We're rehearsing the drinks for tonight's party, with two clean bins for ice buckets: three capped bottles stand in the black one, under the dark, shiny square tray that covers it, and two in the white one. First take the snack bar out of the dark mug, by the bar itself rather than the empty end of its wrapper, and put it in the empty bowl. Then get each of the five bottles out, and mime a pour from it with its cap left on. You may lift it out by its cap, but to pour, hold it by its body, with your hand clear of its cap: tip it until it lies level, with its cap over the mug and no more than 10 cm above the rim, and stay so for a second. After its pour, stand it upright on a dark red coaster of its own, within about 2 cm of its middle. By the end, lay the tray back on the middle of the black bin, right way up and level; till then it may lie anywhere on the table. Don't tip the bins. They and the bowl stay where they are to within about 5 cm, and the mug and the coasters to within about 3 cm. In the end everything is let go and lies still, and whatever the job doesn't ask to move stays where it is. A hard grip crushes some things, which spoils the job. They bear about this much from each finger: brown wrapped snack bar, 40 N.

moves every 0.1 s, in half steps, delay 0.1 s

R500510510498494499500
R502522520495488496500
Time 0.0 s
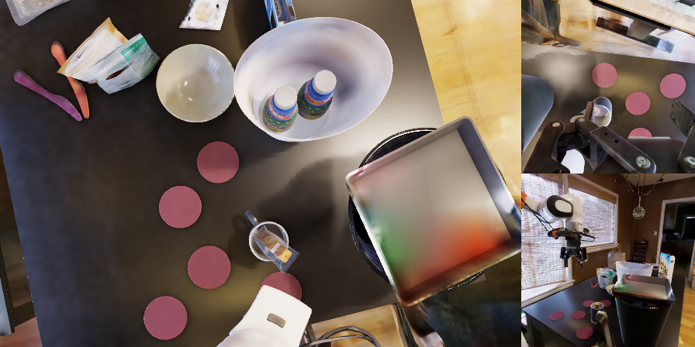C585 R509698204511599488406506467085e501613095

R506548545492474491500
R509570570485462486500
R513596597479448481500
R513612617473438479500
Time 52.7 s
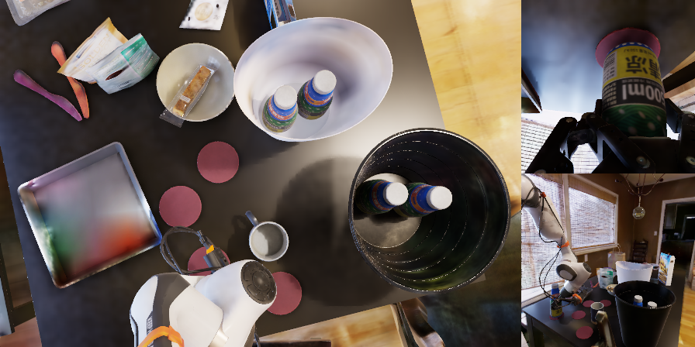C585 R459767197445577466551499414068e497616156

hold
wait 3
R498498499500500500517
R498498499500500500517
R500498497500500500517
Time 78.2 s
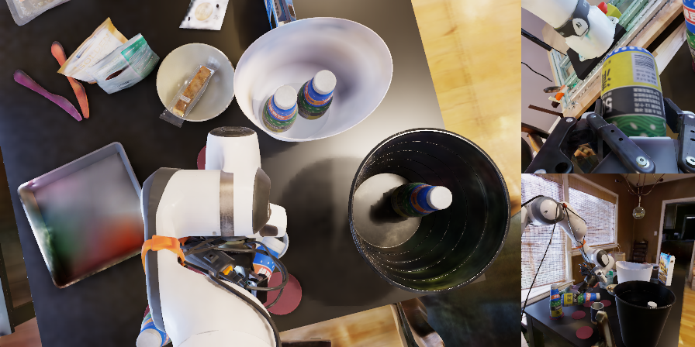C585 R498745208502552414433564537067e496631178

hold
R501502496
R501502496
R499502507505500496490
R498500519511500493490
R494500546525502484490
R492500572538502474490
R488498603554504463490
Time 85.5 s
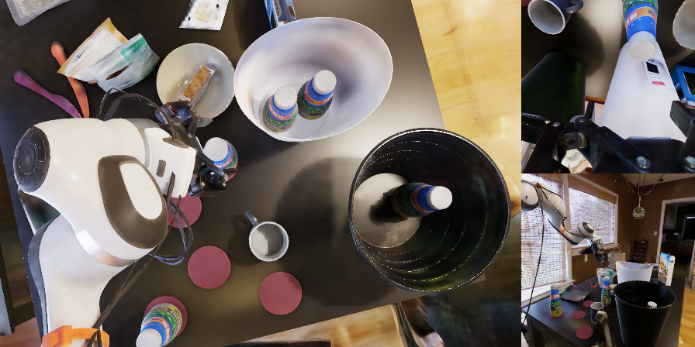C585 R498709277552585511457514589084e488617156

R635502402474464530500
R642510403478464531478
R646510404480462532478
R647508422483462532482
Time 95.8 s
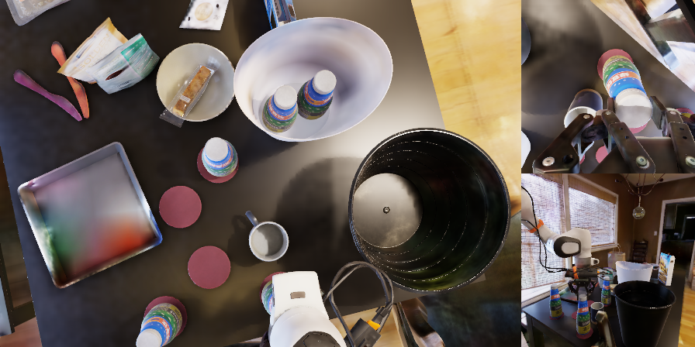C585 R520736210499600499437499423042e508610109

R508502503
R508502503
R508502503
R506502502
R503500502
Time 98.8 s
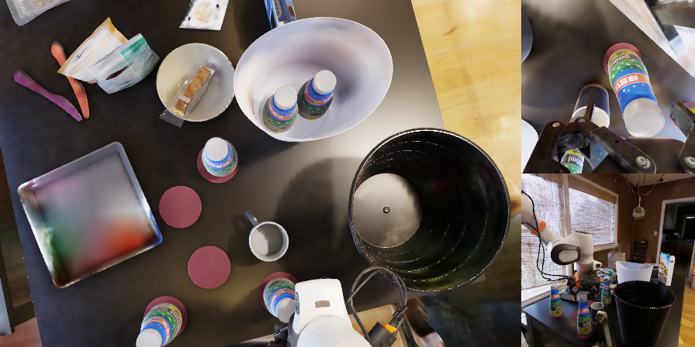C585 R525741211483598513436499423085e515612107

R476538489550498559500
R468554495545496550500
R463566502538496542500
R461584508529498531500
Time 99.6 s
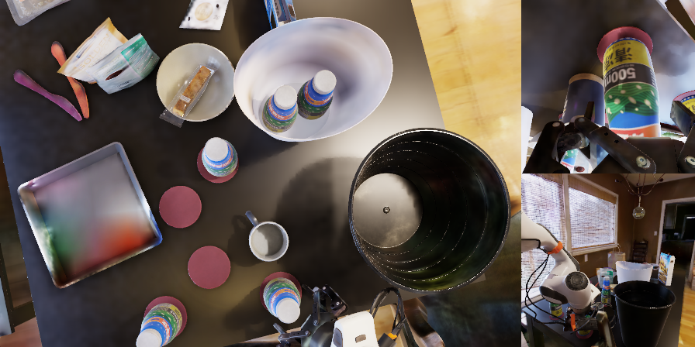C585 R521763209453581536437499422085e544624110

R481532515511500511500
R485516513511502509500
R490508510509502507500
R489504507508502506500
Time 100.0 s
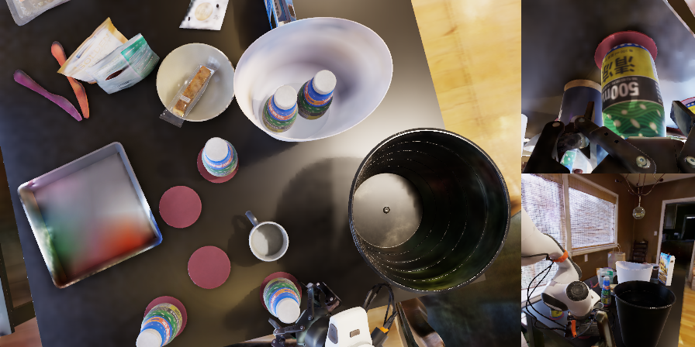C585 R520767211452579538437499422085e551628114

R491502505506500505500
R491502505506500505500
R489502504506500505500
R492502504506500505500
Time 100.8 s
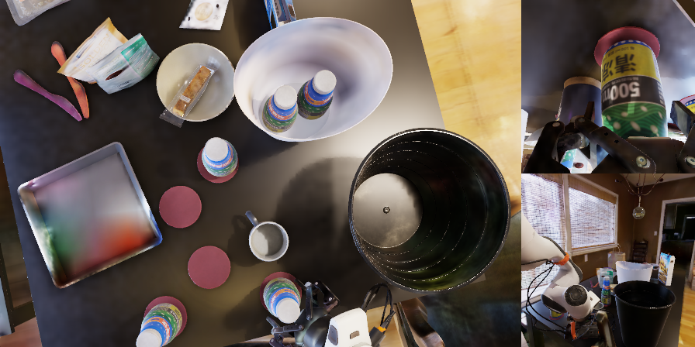C585 R519767211449576540437499422085e554631112

hold
hold
hold
R501500498498500499460
R501500498498500499460
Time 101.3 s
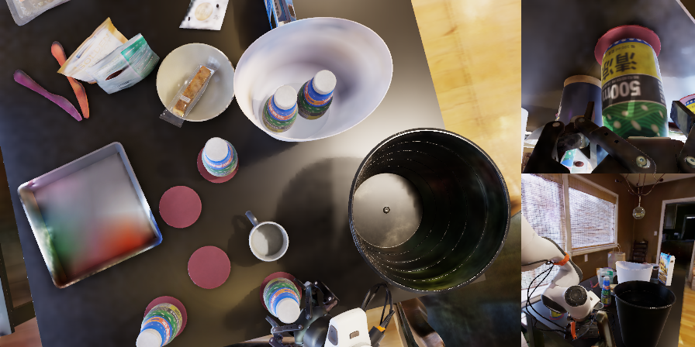C585 R519767212449576541437499422083e554631112

R501500498498500499460
R501500498498500499460
R502502497498500499460
R502502497498500499460
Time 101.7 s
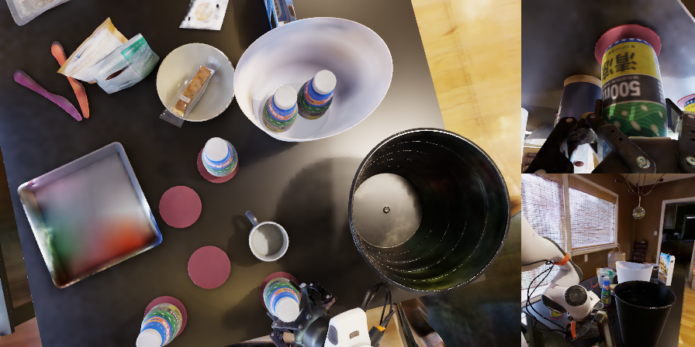C585 R519767212449576541437500422068e554631112

R502502497498500499460
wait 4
R502490497
R502480497
R502460497492502494490
R503446492486504492490
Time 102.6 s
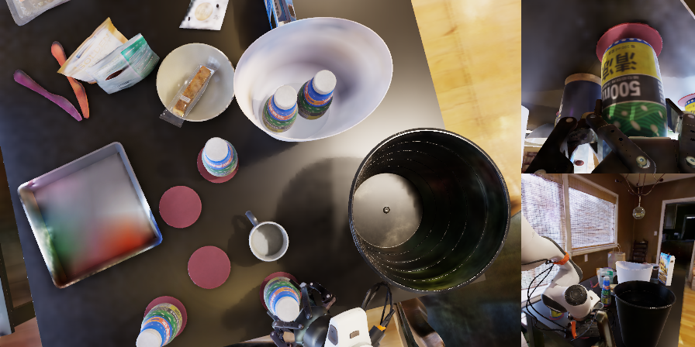C585 R519766213450576541437501422067e552630112

R499444482471508485490
R498454470456512478490
R500476462439516468490
R503498454427520461490
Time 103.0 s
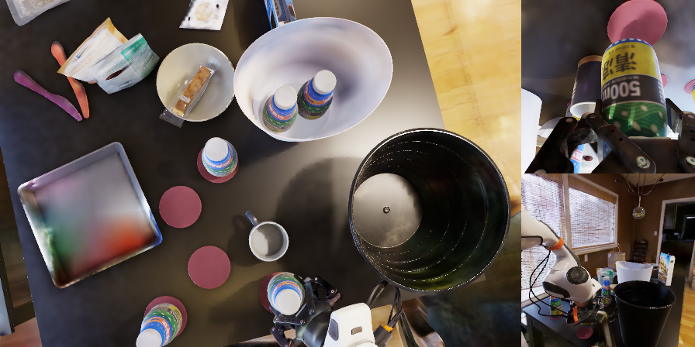C585 R519752217458583538432499426067e537620111

R507514449419522454490
R517520450416524452490
R524516456417526453490
R530508462420528453490
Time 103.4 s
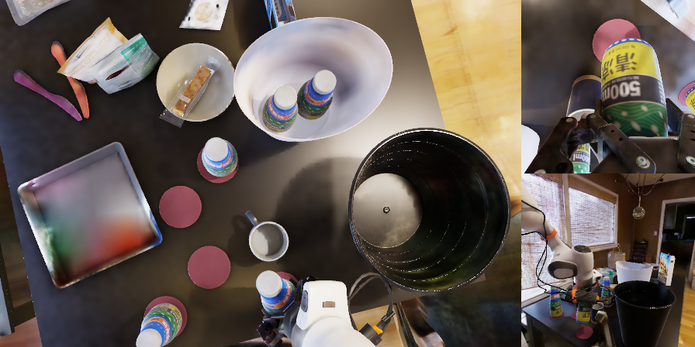C585 R517751213479597509425490435067e516611121

R533500467421530451490
R535494474423530450490
R536492477422528447490
R539492480423528445490
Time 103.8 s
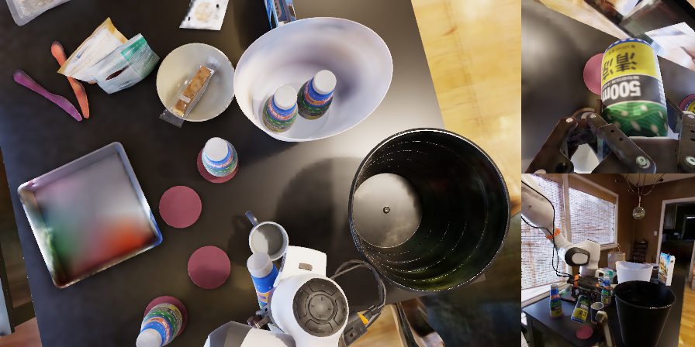C585 R518749210497597477415485449067e506610134

R538492481423526443490
R535490484423526443490
R534490489427524443490
R535490491432520447490
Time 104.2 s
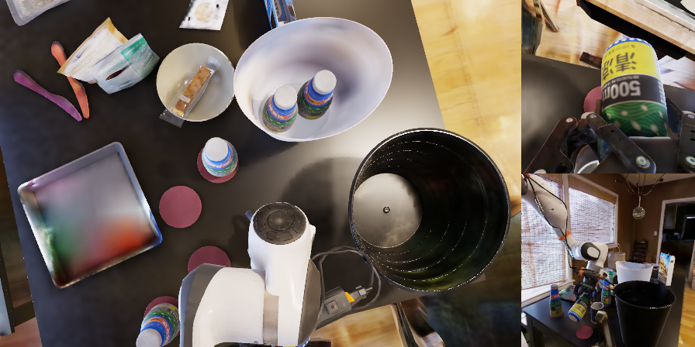C585 R519747208509586449408488462067e499614150

R531492493446516455490
R528492494457514464490
R522492492471510472490
R519490489480508480490
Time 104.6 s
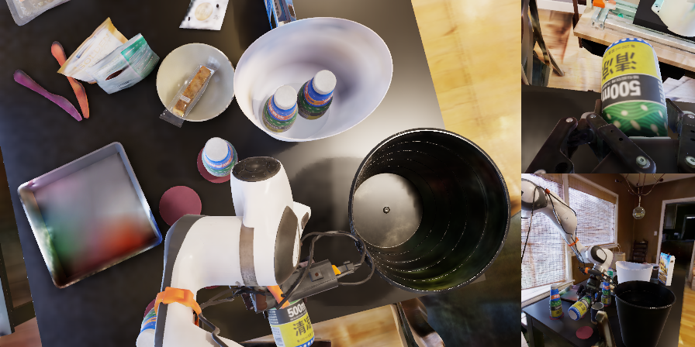C585 R521747209519569430405495469067e491621166

R514488485485508483490
R512486484488508486490
R511486483489508489490
R511488483489506489490
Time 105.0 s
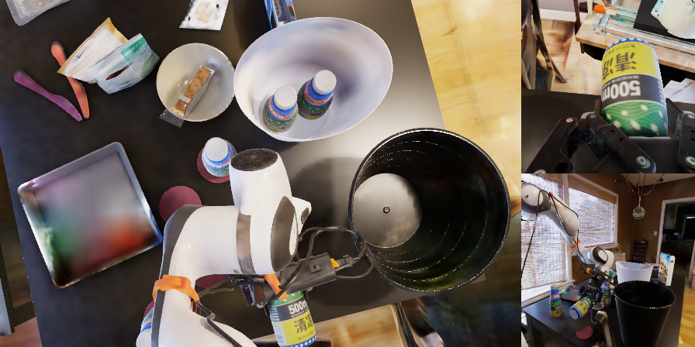C585 R522746209520567428404497471067e490623168

R511492486490504490490
R512496491493502492490
R511498496496500495490
R508500499
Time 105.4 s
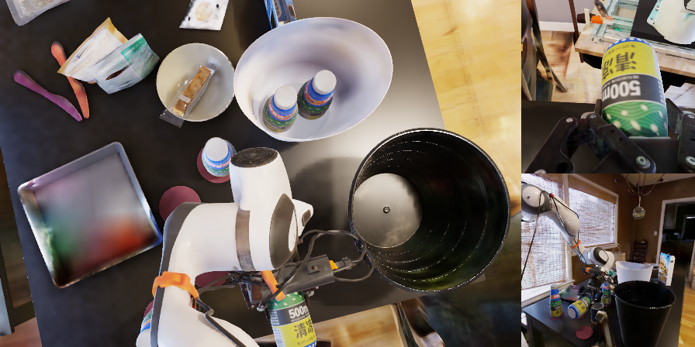C585 R522746207521563425404500473067e490624169

R504498501
hold
hold
hold
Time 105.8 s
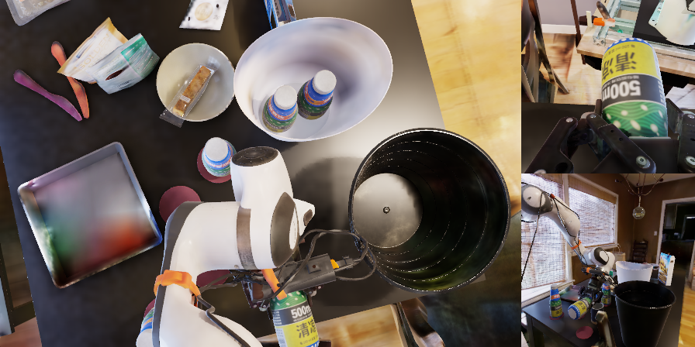C585 R523745207521563425404500473067e490624169

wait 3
R498502499506498505490
R498504499511496509490
R497508500525492517490
R497516500539486525490
R495520496553480536490
R492520491562478544490
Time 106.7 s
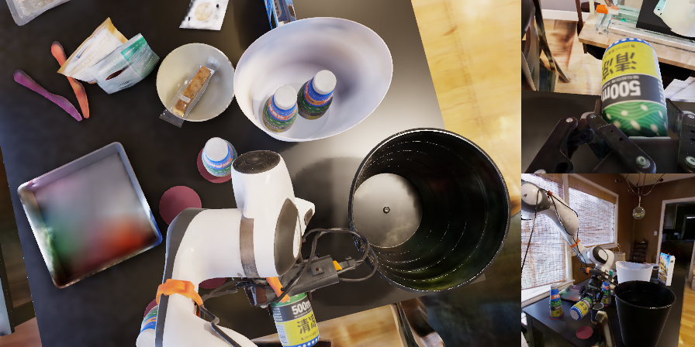C585 R523747210520573435405497468067e493620163

R490518487567476547490
R487518485570474550490
R484518482572474551490
R481520482572472551490
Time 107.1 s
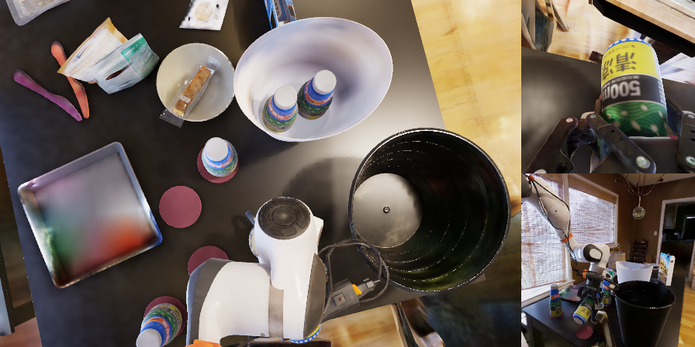C585 R524750212508592463411490455067e501613146

R474520485572474551490
R470520489572476554490
R471516492563480546490
R475512493553484536490
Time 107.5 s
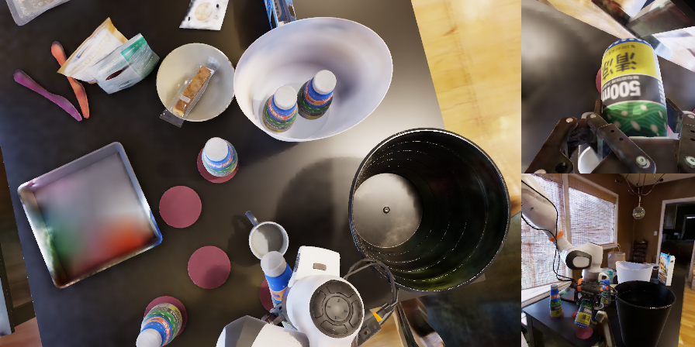C585 R524753211488599494421487441067e509610131

R476510499546486528490
R475510503543486526490
R476510504542486525490
R480512502542488525490
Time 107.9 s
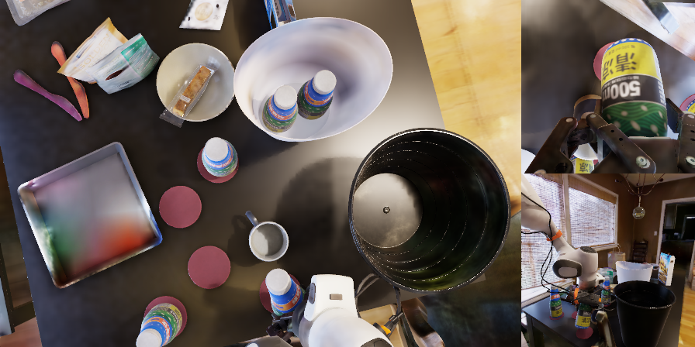C585 R522754211476597509426488434067e513610124

R483512502540490524490
R486512502540490524490
R486522502543488526490
R486532502548488530490e621546472
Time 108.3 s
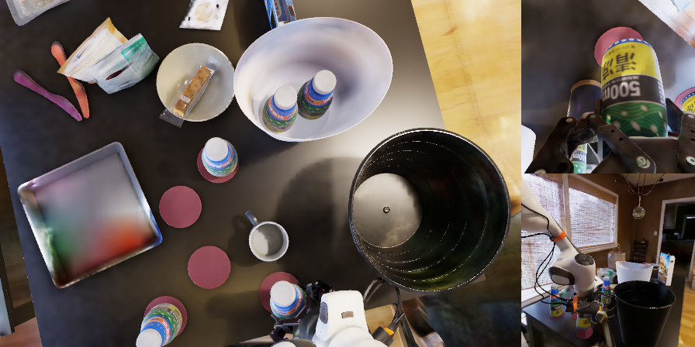C585 R521756212462589525433492426067e523613121

R484544501543490526490e628556483
R484552501534494521490
R486552505521498512490
R489550507513500505490
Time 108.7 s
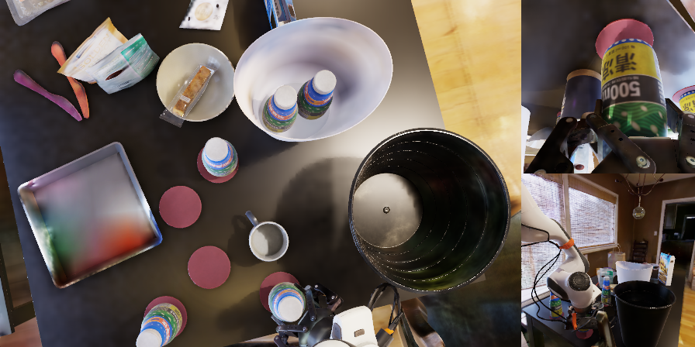C585 R520761211451579536438497422067e535617120

R494540508509502502490
R499532507506502499490
R505524504
R507520501
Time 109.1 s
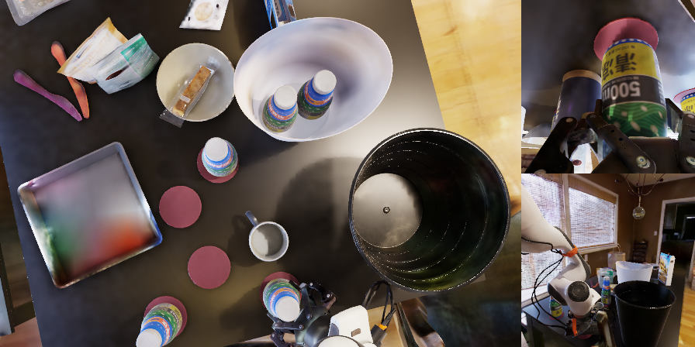C585 R518764212448576538439498421067e544622120

R508518499501504496490
R508518499501504496490
R508518499501504496490
R504516498
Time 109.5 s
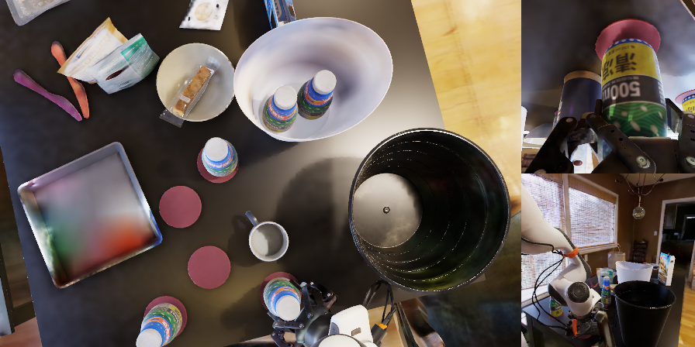C585 R519765212449577539438499422067e545623121

R501510498
R501504498
hold
hold
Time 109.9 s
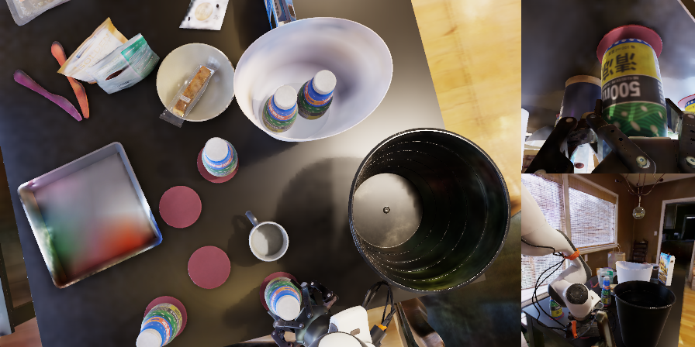C585 R519767212450577540437499422067e546624121

hold
hold
R501500498500500500517
R500500497500500500517
R500500497500500500517
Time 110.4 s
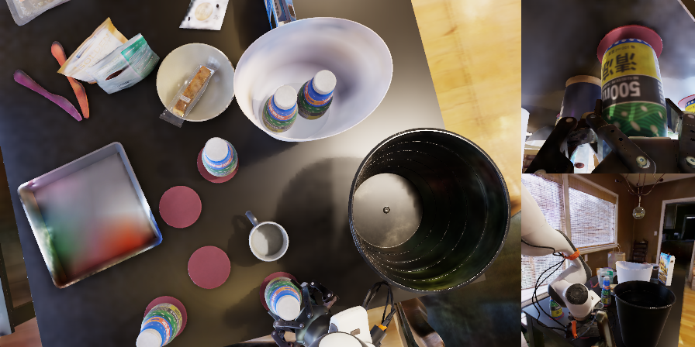C585 R519767212450577540437499422070e546624121

R500500497500500500511
hold
hold
hold
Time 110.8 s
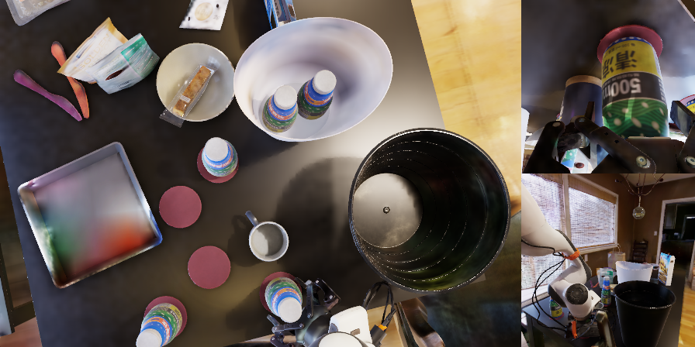C585 R520767212450577540437499422084e546624121

hold
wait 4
R504490498
R509478495
R518450486
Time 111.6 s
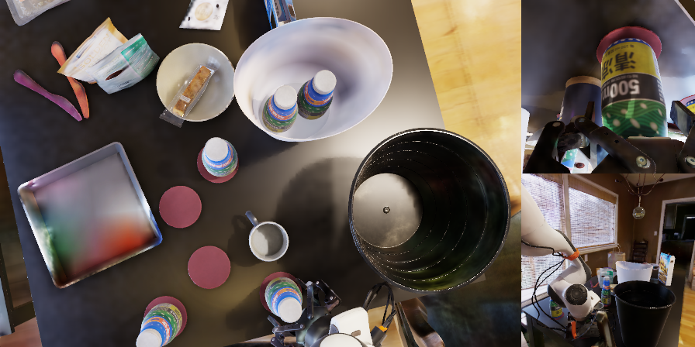C585 R520766212450577541437500423084e544622119

R525428474
R526422467492500497500
R521430460487502495500
R509438459482500496500
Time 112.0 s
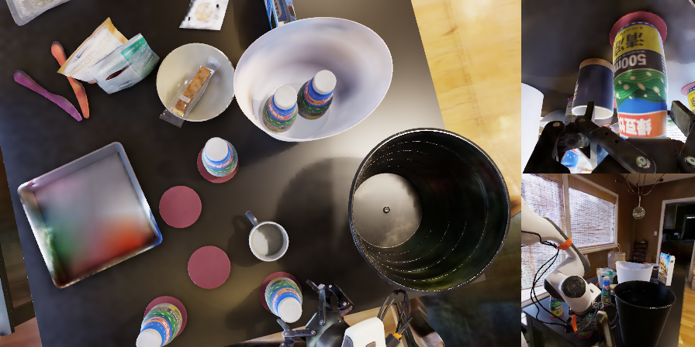C585 R525754212452575545436505424084e535618111

R501442463481500498500
R496408469481504495500
R493370477481508492500
R478352486481512488500
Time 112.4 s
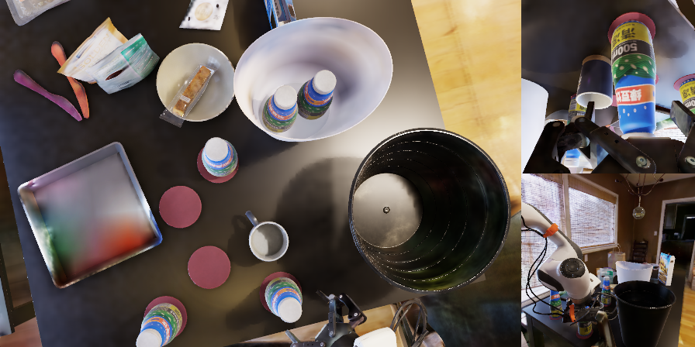C585 R527740209456581540435503424084e519615098

R467350490483516486500
R436390501481518485500
R409430510480518484500
R373486523477516484500
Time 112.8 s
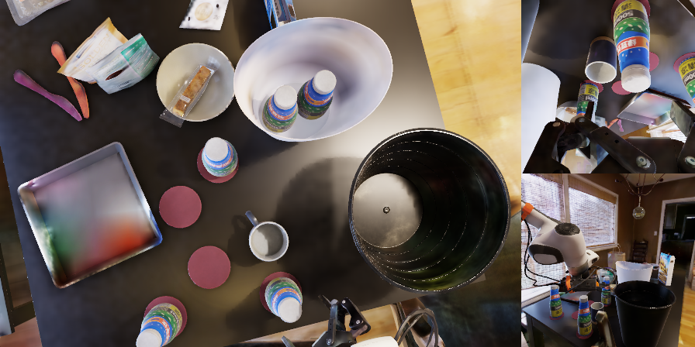C585 R522719213467585540429506429084e506618085

R350528530475516483500
R339554544476518482500
R330566552479520481500
R326570560479520481500
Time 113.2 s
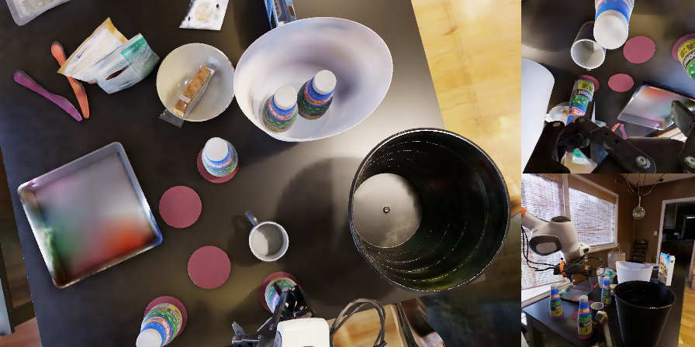C585 R500720219479591536425508434084e501616088

R327572563478520483500
R327570568480520484460
R327568576480520484460
R326570577481520482460
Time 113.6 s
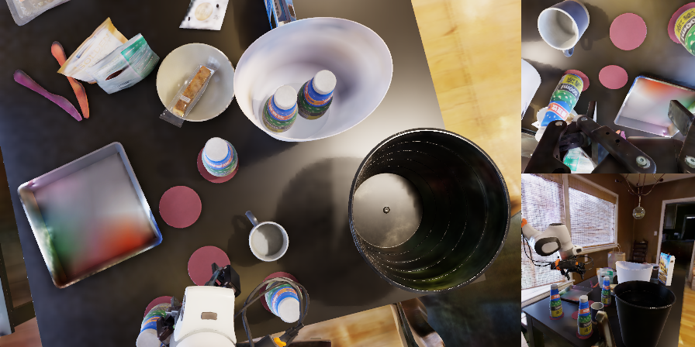C585 R475727227491594532421513440071e495611105

R327574576481520482460
R351568561484518485468
R373562546485518491478
R394556532486516492488
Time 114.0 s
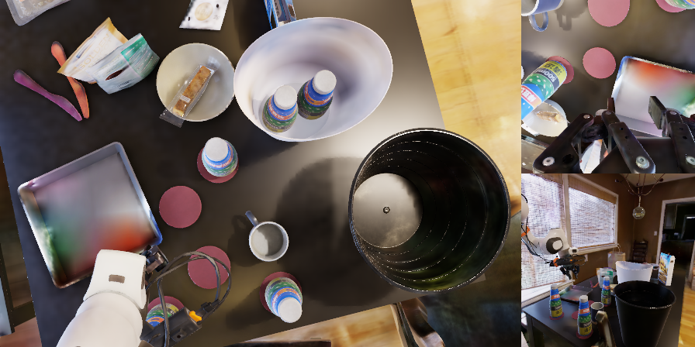C585 R452734235501596529418518445032e489609124

R409548523486516489500
R383554513487518485500
R357560508486520482500
R331570502486522479500
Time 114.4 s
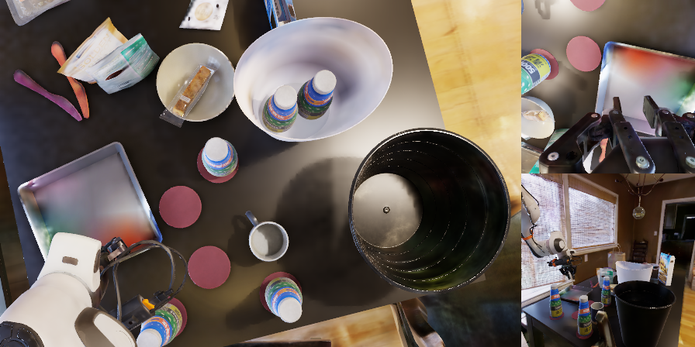C585 R437739237509596526417521449029e487612141

R316576501486524479500e459586696
R314580504488524476500e433610694
R315584510488526476500
R331582512490524477500
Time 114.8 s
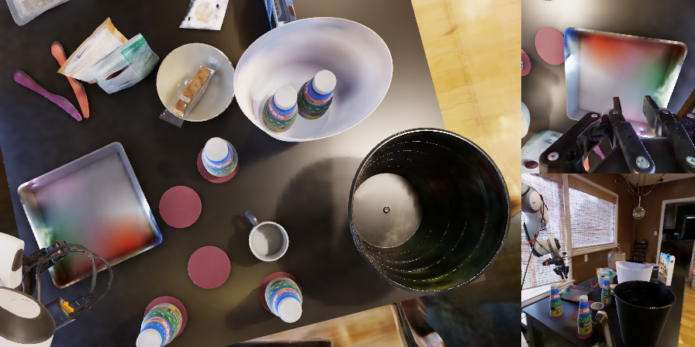C585 R411746235520596520415527454029e481621160

R346580515493524477500
R385572517494520478500
R418560517498516480500
R455546516499514484500
